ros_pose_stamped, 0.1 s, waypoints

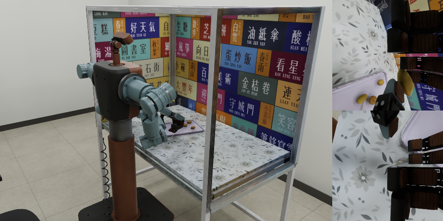R 339 -16 66, -49 -1 -87, -86 20 47, 38, tips -73 -74 108, -78 -119 115, -56 -134 113, -14 -82 62, 5 -92 53. L 536 184 173, 48 -13 -87, 87 0 49, 13, tips -70 84 97, -73 117 109, -43 108 98, -12 83 62, 8 92 53. Camera -723 -1440 851, 56 76 -34, 81 -59 0
right_pose: {position: {x: 0.3392, y: -0.0162, z: 0.0660}, orientation: {x: 0.613, y: -0.750, z: -0.156, w: 0.196}}
right_gripper: {position: 0.0378}
right_thumb: {thumb_x: -0.0727, thumb_y: -0.0735, thumb_z: 0.1077}
right_index: {index_x: -0.0778, index_y: -0.1194, index_z: 0.1146}
right_middle: {middle_x: -0.0564, middle_y: -0.1339, middle_z: 0.1134}
right_ring: {ring_x: -0.0141, ring_y: -0.0816, ring_z: 0.0622}
right_little: {little_x: 0.0055, little_y: -0.0918, little_z: 0.0526}
left_pose: {position: {x: 0.5362, y: 0.1835, z: 0.1732}, orientation: {x: 0.693, y: 0.672, z: 0.132, w: 0.223}}
left_gripper: {position: 0.0133}
left_thumb: {thumb_x: -0.0695, thumb_y: 0.0844, thumb_z: 0.0971}
left_index: {index_x: -0.0729, index_y: 0.1170, index_z: 0.1091}
left_middle: {middle_x: -0.0432, middle_y: 0.1078, middle_z: 0.0976}
left_ring: {ring_x: -0.0121, ring_y: 0.0826, ring_z: 0.0616}
left_little: {little_x: 0.0083, little_y: 0.0916, little_z: 0.0528}

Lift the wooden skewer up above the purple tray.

right_pose: {position: {x: 0.3373, y: -0.0160, z: 0.0624}, orientation: {x: 0.613, y: -0.750, z: -0.157, w: 0.196}}
right_gripper: {position: 0.0400}
right_thumb: {thumb_x: -0.0724, thumb_y: -0.0738, thumb_z: 0.1074}
right_index: {index_x: -0.0773, index_y: -0.1185, index_z: 0.1142}
right_middle: {middle_x: -0.0560, middle_y: -0.1328, middle_z: 0.1131}
right_ring: {ring_x: -0.0141, ring_y: -0.0814, ring_z: 0.0617}
right_little: {little_x: 0.0055, little_y: -0.0919, little_z: 0.0528}
left_pose: {position: {x: 0.5355, y: 0.1809, z: 0.1732}, orientation: {x: 0.697, y: 0.669, z: 0.131, w: 0.222}}
left_gripper: {position: 0.0104}
left_thumb: {thumb_x: -0.0690, thumb_y: 0.0843, thumb_z: 0.0970}
left_index: {index_x: -0.0727, index_y: 0.1166, index_z: 0.1089}
left_middle: {middle_x: -0.0431, middle_y: 0.1074, middle_z: 0.0973}
left_ring: {ring_x: -0.0121, ring_y: 0.0823, ring_z: 0.0610}
left_little: {little_x: 0.0083, little_y: 0.0917, little_z: 0.0529}
